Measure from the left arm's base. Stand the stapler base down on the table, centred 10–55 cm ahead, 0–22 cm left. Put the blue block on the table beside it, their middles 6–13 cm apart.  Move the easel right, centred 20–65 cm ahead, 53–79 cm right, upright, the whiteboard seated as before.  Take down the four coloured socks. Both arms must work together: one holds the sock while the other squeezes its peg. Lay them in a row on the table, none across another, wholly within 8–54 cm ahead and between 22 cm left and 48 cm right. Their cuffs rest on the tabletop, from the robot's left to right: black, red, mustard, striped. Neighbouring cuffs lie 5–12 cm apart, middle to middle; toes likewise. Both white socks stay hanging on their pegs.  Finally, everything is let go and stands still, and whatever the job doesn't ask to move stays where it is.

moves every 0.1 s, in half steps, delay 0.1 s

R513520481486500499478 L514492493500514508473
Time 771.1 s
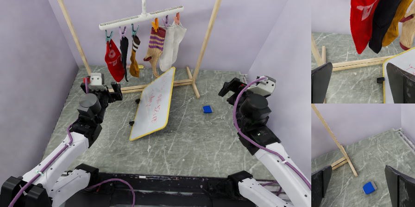C555 R586631364528502596593525472088 L453643376505497600599489494088

R526540462472498500478 L525484484501528514473
R537558444458498501484 L539476478501542520481
R542560435454498501500 L544462473503548524500
R538560434450496503500 L550452471508554526500
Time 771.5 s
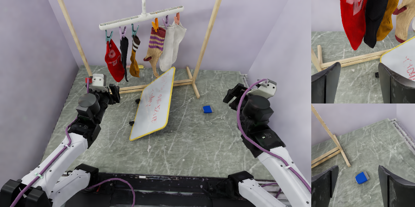C555 R589636360528512595593521470067 L455645375513500599599492487061

R534558434450494503500 L554448471508556528500
R532558432450494503500 L554452469508558528500
R532558430450494503500 L556454467506558528500
R530556430450492503500 L556456463506558528500
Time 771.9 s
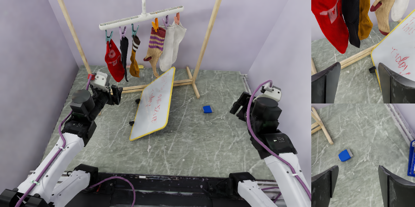C555 R597648350529538588592512464067 L461640371538503592592504462061

R530552430450492501500 L556458463506558528500
R530550430452490499500 L554464463506558528500
R528550432452488499500 L552470465504558528500
R517530453466488498500 L552476465502558528500
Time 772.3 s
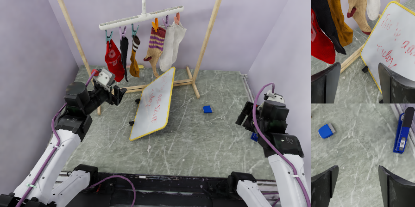C555 R603658339529559576592505461067 L468634367559507580579515441061

R506510474480490499500 L550476463502558528500
R496490492494490498500 L550476461502558528500
R498476500502492498500 L548476459502556528500
R500472504506494496500 L546478457502556528500
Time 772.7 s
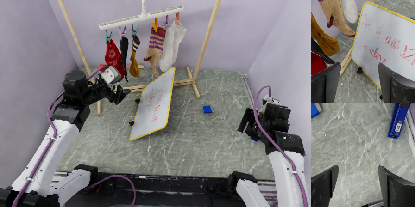C555 R605663334526570567593501464067 L475629364576515563559524423061

R502472506506496496500 L545482455502558528500
R504476506508498496500 L547484453500558526500
R504486504 L549486449500560526500
R502496502 L551488445498560526500
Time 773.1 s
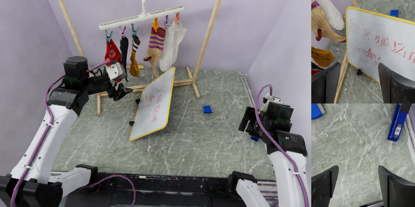C555 R604661334525568569594500466067 L480625361585525546537532413061

L549488441497560524500
L545490441495556524500
L539494442495552520500
L531496444493544516500
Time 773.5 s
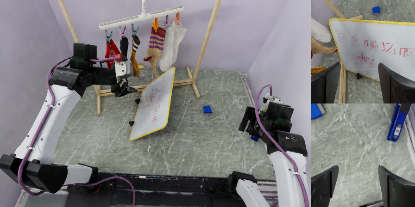C555 R605661334525568569594500466067 L486621358590536525511537408061

L519502451493534510500
L517500455492530506500
L517496457492528506500
L522488461494528504500
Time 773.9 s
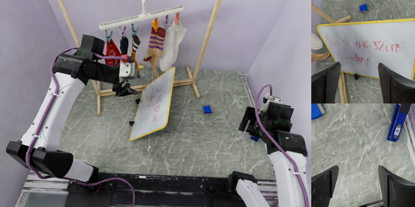C555 R605661334525568569594500466067 L489621355589544513496536407061

L524486461494528504500
L522490461494528504500
L518492463492522502500
L512494467492518500500
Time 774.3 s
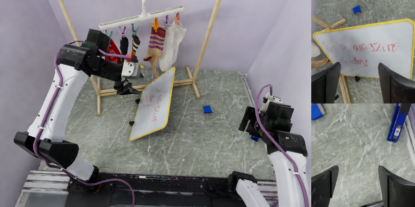C555 R605660335525567569594500466067 L491620354588548504485536408061

L506498470492512498500
L507494476494510496500
L507494478494508496500
L509492479496508494500
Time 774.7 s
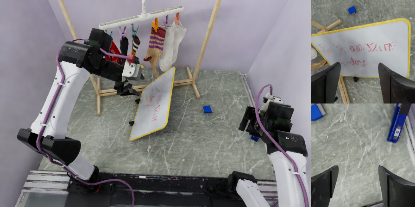C555 R605660335525567570594500466067 L491620352587549501481535408061

L509492483496506494500
L507492488496506494500
L506494492
L504496496
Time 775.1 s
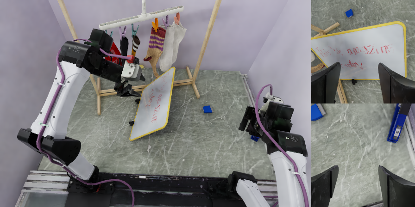C555 R605660335525567570594500466067 L492619350588548497479533408061

hold
hold
hold
hold
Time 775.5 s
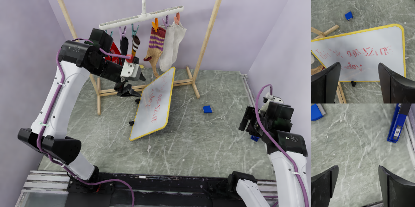C555 R605660335525567570594500466067 L492619349588547496479533408061

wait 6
R524518507498506500500
R547534515500510500500
R570548524500514500500
R552536525502506500500
R548530535504502500500
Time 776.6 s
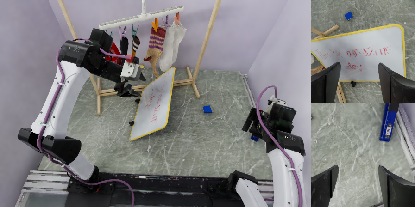C555 R612665335532568565590499456067 L493619349588547496479533408061

R550526539508500498500
R565534540510504497500
R552526533508502498500
R552526537508500498500
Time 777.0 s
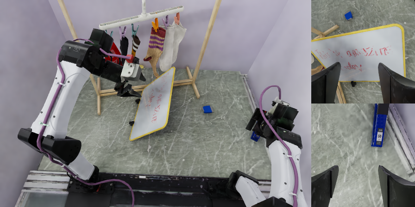C555 R621673338536569562587499450067 L493619349588547496479533408061

R555524541510500495500
R565532540510504495500
R552530533508502496500
R544520531508500496500
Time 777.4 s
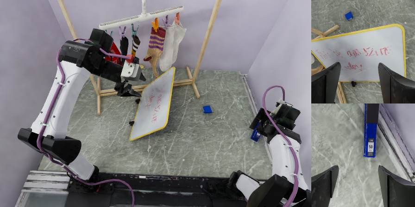C555 R630679341540569560584499445067 L493619350588547496479533408061

R540508532510500495500
R540510528508500496500
R535512524506500498500
R527510520506498498500
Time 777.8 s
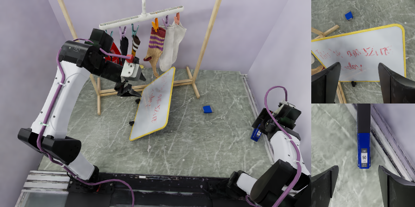C555 R635682344543568560582499443067 L493619350588547496479533408061

R521506519506496498500
R517504515506496498500
R517506513504496498500
R515508513
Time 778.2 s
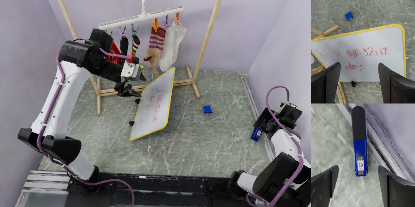C555 R639684346545566560580499441067 L493619350588547496479533408061

R515512511502496500500
R511508509
R506502508
R502500508502494500500
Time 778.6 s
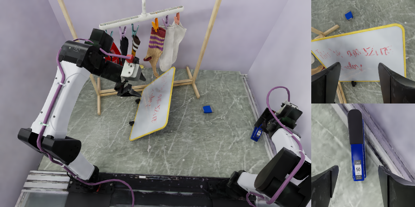C555 R641686347545566559580499440067 L493619350588547496479533408061

R500498508502494500500
R500500506502494500500
R498500506502494500500
R498498506502494500500
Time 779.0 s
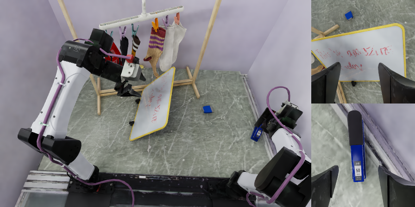C555 R642686347545566560580500440067 L493619350588547497479533408061

R498500504
hold
hold
hold
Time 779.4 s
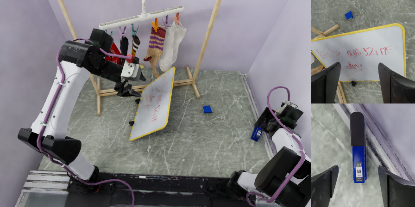C555 R642686348544566561581500442067 L493619350588547497479533408061

hold
R500528498500498500500
R498550496500494500500
R498556494500494500500
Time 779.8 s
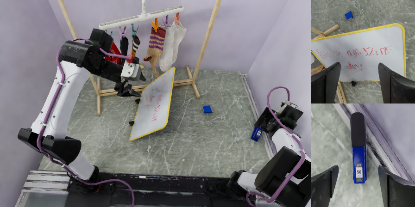C555 R642687348544565562582500442067 L493619350588547497479533408061

R498552500500494500500
R505532512504494496500
R509524517506496496500
R507520512506496496500
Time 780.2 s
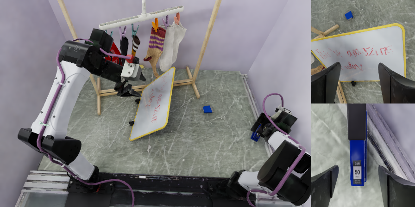C555 R641696346541568561583500444067 L493619350588547497479533408061

R505516510
R504512508
R507512510
R504516508
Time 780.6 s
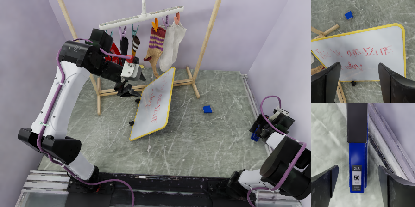C555 R642699348541566563584500445067 L493619350588547497479533408061

R504516508
R504516506
R502510506
R500506504
